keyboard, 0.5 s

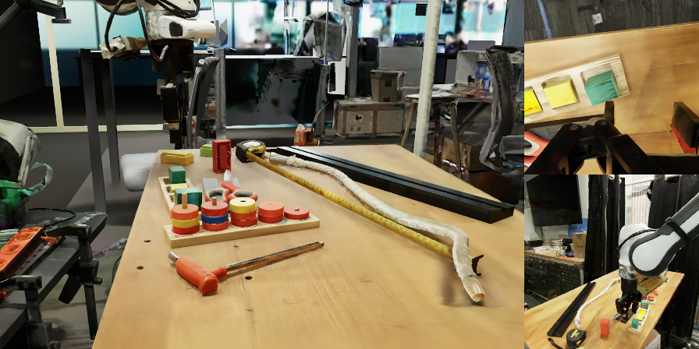R -152 177 896, 1 100 -2, 1 2 100, 51. Camera 265, 0 27 96, 100 0 0

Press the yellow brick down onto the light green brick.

> a9 w52 e8 x1
